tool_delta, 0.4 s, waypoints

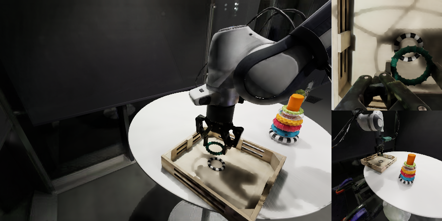R 148 357 402, 1 100 -1, 78 -1 -63, 63. Camera 444, -2 47 88, 100 4 0

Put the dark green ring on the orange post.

R642580428500500499478
